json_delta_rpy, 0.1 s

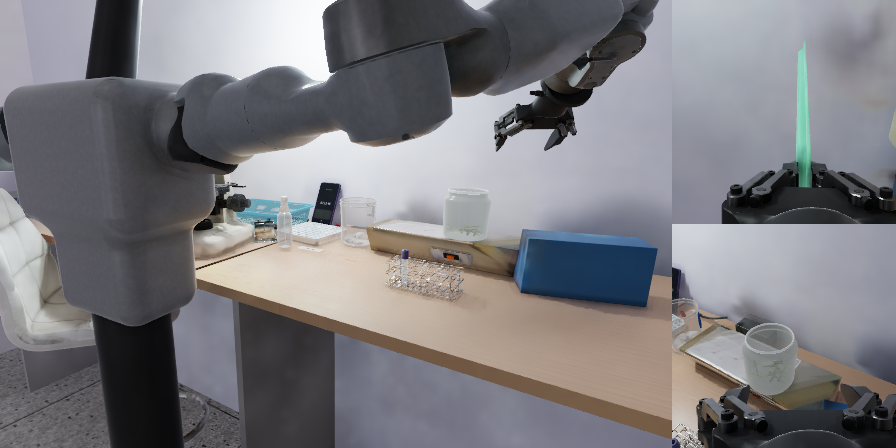R 419 -585 297, 74 36 -57, 45 -89 2, 89. L 451 647 303, 90 42 13, 11 7 -99, 12. Camera -453 -680 336, 85 48 -22, 49 -87 0

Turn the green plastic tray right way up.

{"right": {"position": {"x": 1.0, "y": 1.2, "z": 1.5}, "rotation": {"roll": 0.2, "pitch": -0.3, "yaw": 0.2}}, "left": {"position": {"x": 1.7, "y": -8.8, "z": 8.9}, "rotation": {"roll": 3.5, "pitch": 2.0, "yaw": -1.1}, "grip": 0.00}}
